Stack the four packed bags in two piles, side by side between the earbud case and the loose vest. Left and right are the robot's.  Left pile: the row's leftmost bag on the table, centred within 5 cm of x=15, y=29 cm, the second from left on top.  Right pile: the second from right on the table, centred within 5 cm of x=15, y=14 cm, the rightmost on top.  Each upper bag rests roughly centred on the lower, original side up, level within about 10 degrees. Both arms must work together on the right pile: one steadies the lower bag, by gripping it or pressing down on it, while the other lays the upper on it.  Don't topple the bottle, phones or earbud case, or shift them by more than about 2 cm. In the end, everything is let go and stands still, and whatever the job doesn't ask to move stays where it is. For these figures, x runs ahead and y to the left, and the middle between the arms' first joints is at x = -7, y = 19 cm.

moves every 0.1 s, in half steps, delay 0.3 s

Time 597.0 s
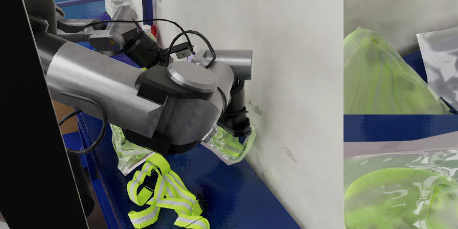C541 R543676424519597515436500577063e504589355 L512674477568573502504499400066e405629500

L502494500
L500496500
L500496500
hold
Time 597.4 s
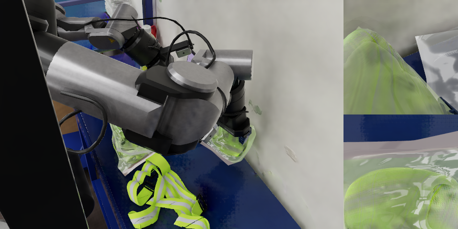C541 R543676424519597515436500577063e504589355 L512672477568573502504499400066e406628501

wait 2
L492502501500502500490e494500503
L470512499500508502490e468502505
L437522494502516504490e436502508
L406528487502522504490e406498509
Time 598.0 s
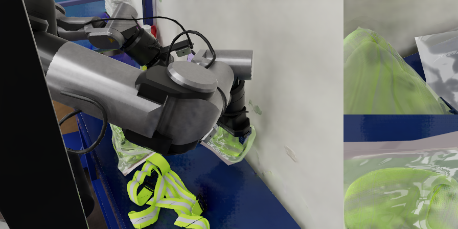C541 R543676424519597515436500577063e504589355 L512672477568573502503499400066e405628501

L383526477500526502490e382490510
L368520469498530502490e370478505
L361508457500532502490e371466501
L367494451498530500490e379456498
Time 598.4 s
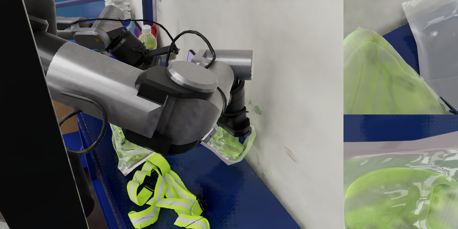C541 R543676424519597515436500577063e504589355 L498675475567574494490501401066e392628503

L378484444496528500490e393450496
L399478450498524500490e413450494
L423478457498520498490e437458494
L455484472496512498490e461472496
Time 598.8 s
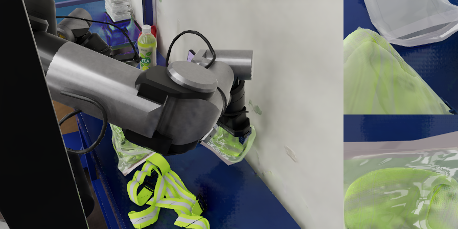C541 R543676424519597515436500577063e504589355 L472676466564574479467501406066e368621504

L481494488e484488498
L496498498
hold
hold
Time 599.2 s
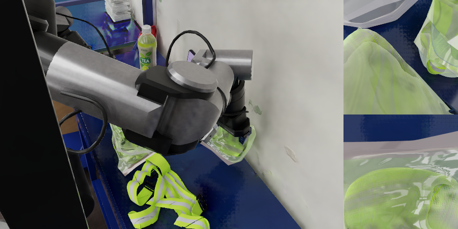C541 R543676424519597515436500577063e504589355 L459672459561573470456500410066e356614503

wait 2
L500510498
L500522498
L498532498
L500532496
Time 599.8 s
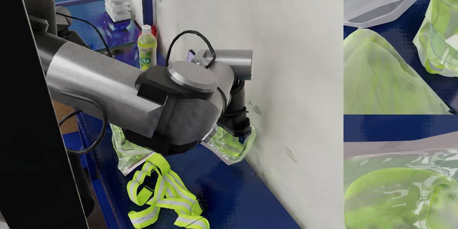C541 R543676424519597515436500577063e504589355 L458672459562573470456500410066e355613503

L500530496
L500528496
L500528498
L500530498
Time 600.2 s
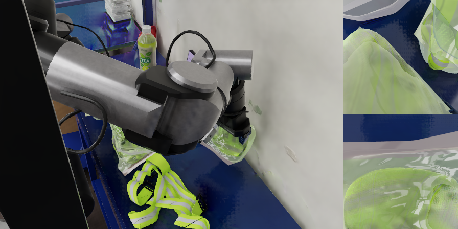C541 R543676424519597515436500577063e504589355 L458678459562573470456500410066e355614501

L502530498
L502530496
L502524496
L500518496
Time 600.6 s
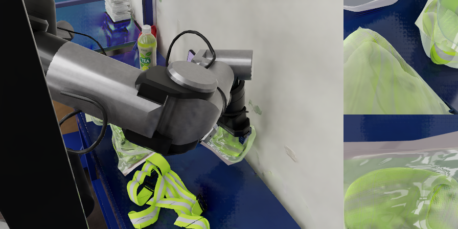C541 R543676424519597515436500577063e504589355 L458683459562573470456500410066e356616500

L502512498
L502510498
L502506498500500500536
L500504496500500500536
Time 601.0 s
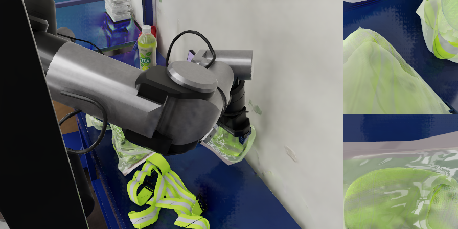C541 R543676424519597515436500577063e504589355 L458688459561573470456500410065e356617499

L500502498500500500530
L500502498500500500510
L498490498
L498480498
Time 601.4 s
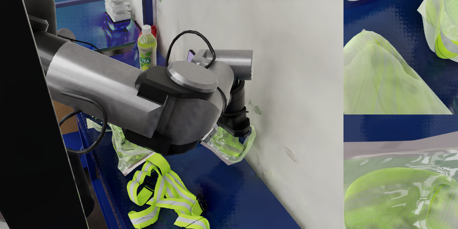C541 R543676424519597515436500577063e504589355 L459689459562573470456500410091e357617499

L498472500
L498472502
L500472502
L500474502
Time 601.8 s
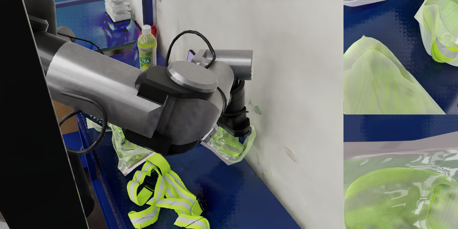C541 R543676424519597515436500577063e504589355 L459686458562573470456500410100e356617499

L498474500
L498472500
L498472502
L498472502
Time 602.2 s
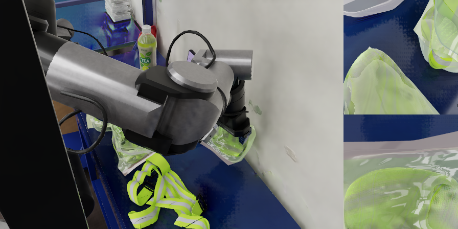C541 R543676424519597515436500577063e504589355 L459680458562573470456500410100e356616500

L498486502
L500496500
hold
hold
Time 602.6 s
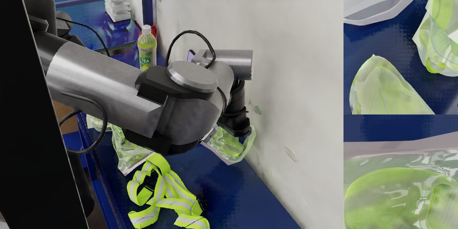C541 R543676424519597515436500577063e504589355 L459675458562572470456500410100e355614501

hold
L499502506500498502500e500502498
L496504522502498504500e498502496
L494508543507500507500e493500493
L488512561507498509500e491500489
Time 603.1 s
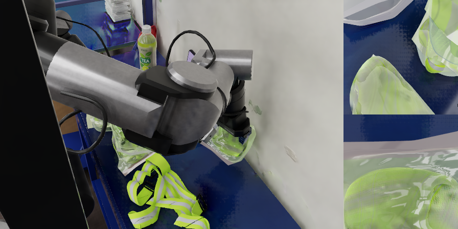C541 R543676424519597515436500577063e504589355 L458674459562573470456500410100e355614501

L483510572507498509500e487498487
L474508581505498512500e484496483
L468498584503500512500e482496482
L464490582503502510500e480494482
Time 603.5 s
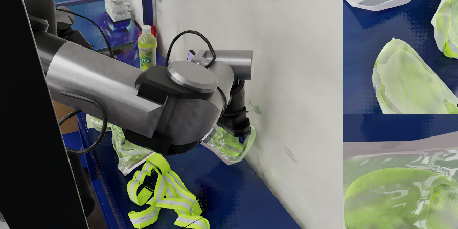C541 R543676424519597515436500577063e504589355 L457676467558577473456501410100e354614500

L461480576501502506500e478492480
L458474568498502502500e478490478
L460468560498504498500e478490478
L462466548498504496500e480490482
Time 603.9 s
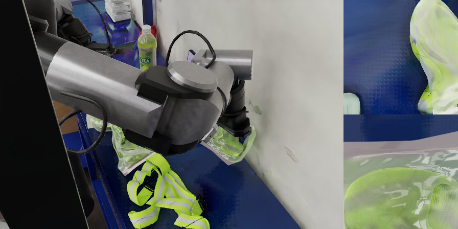C541 R543676424519597515436500577063e504589355 L451675481552581473454500411100e351614497

L468466539498504496500e482492484
L473474529500504496500e487494487
L484484518e491496491
L493494507e495498494
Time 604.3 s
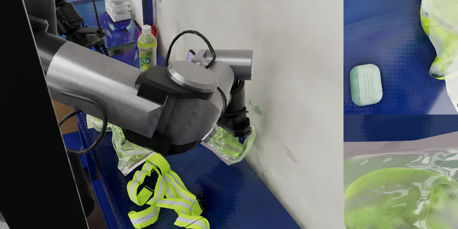C541 R543676424519597515436500577063e504589355 L443668493552580469450499414100e347612493

hold
hold
hold
hold
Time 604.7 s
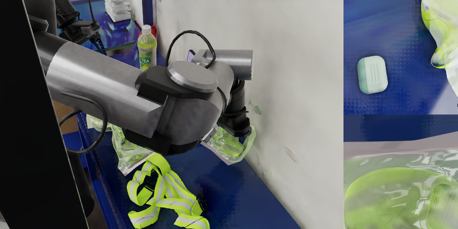C541 R543676424519597515436500577063e505589355 L440665496553579468449500414100e345611491

R478500522500490502490e501502510
R415496579500462504490e504508536
R331486641503428506490e503512572
R260474672503400506490e500514600
R219462652502384504490e492510619
R209454609504380500490e482504620
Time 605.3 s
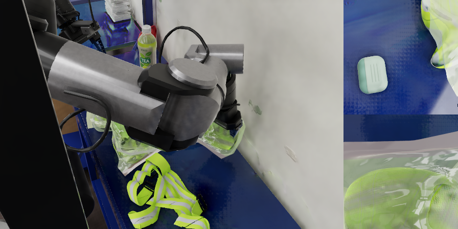C541 R532676435514597518423499564063e505589361 L440665496553579468449500414100e345611491

R236454558504390496490e476498609
R293464520501410494490e475496589
R373478500502444496490e481496556
R449492495502478498490e492498521
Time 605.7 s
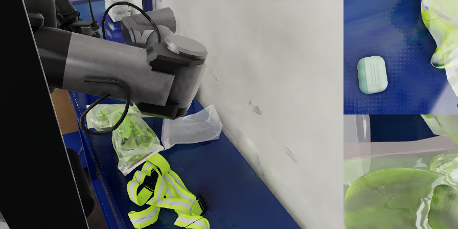C541 R477668461495597524401497489062e503591381 L440665496553579468449500414100e345611491

R492500497
hold
hold
hold
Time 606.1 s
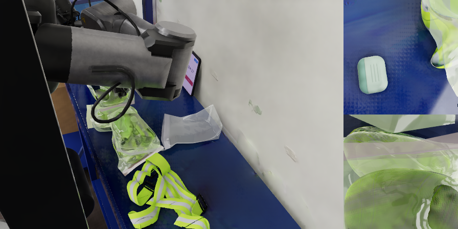C541 R455664463489597522410500456062e500591392 L440665496553579468449500414100e345611491

R500514498
R500526498
R498532496e501494506
R498530496e501488508
R504530496498500498490
R504530498
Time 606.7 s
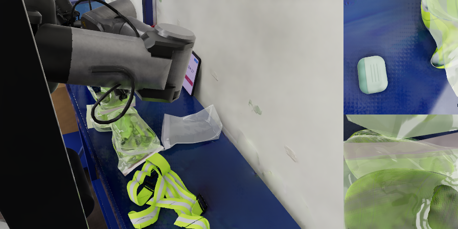C541 R455667463490597522410501456062e499592392 L440665496553579468449500414100e345611491

R498526498
R498520498
R498514500
R498512500
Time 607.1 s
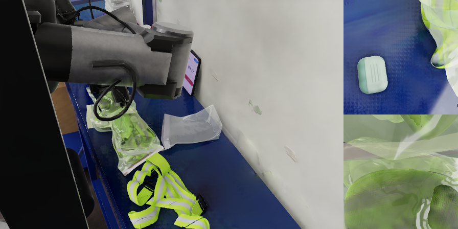C541 R455673462490597522410501456062e499591393 L440665496553579468449500414100e345611491

R498508500500500502540
R496504498500500502540e500494504
R498504498498500500533e500492504
R502502498498498500513
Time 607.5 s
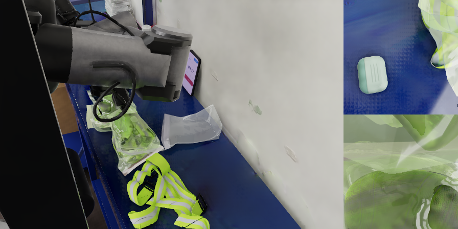C541 R455675462490597522410501456065e499593393 L440665496553579468449500414100e345611491

R500490500
R500478500
R500472500
R500472500
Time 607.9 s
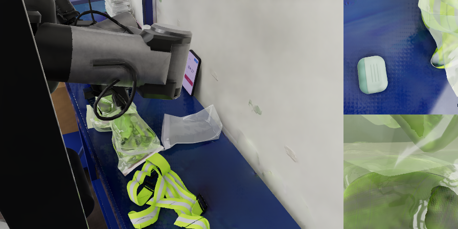C541 R455676462489597521411500455101e499592393 L440665496553579468449500414100e345611491

R500470500
R500470500
R502472500
R502472498e508466503
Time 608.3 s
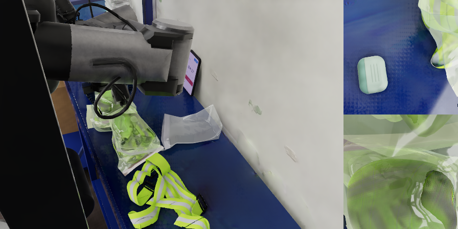C541 R455670462489597521410499456101e500589393 L440665496553579468449500414100e345611491

R503472494e510462501
R507474491
R505476489
R505474491
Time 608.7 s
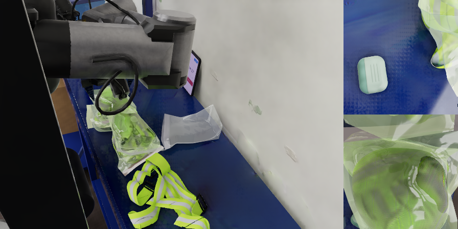C541 R455665462489597521410499456101e501585393 L440665496553579468449500414100e345611491

R505472491
R505472491e507466493
R504484496e504474498
R504496498
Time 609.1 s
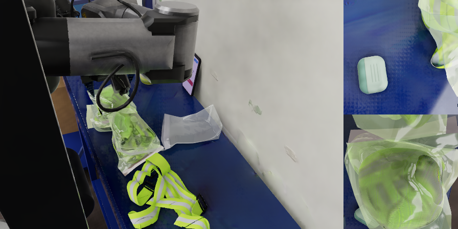C541 R456660460489597521410499456101e503580392 L440665496553579468449500414100e345611491

hold
hold
hold
hold
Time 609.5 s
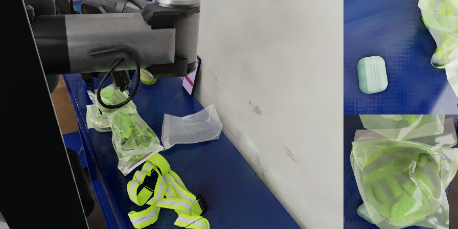C541 R457657459489597521410500456101e503577391 L440665496553579468449500414100e345611491

hold
hold
hold
hold
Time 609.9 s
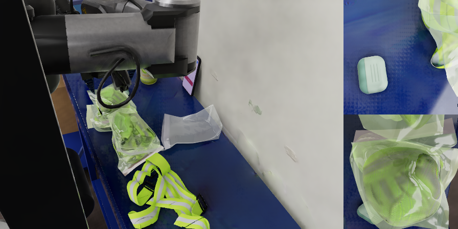C541 R457657459489597521410500456101e503577391 L440665496553579468449500414100e345611491

hold
hold
hold
hold
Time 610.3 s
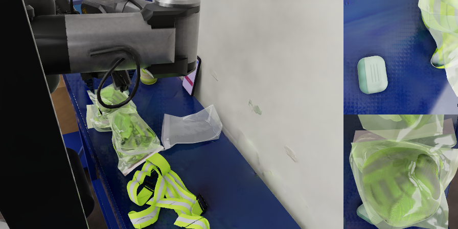C541 R457657459489597521410500455101e503577391 L440665496553579468449500414100e345611491

hold
hold
hold
hold
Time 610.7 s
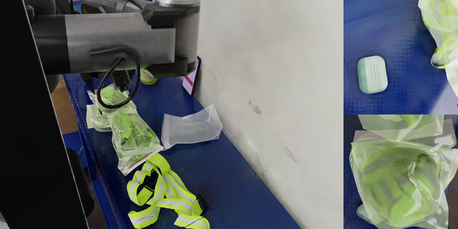C541 R457657459489597521410500455101e503577391 L440665496553579468449500414100e345611491

done
